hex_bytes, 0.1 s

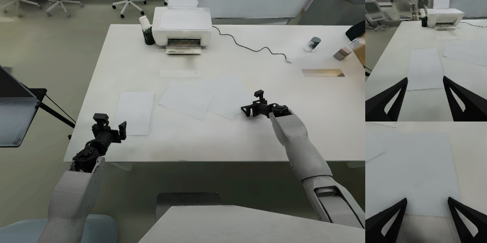R 412 772 496, -34 68 65, 90 4 43, 89. L -294 605 291, 7 47 88, 100 0 -7, 79. Base. Head 0 63. Camera 786, 1 89 45, 100 -1 0

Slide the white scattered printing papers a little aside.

7AB7F082B8077F18100008008008008008008001C6800800800800800
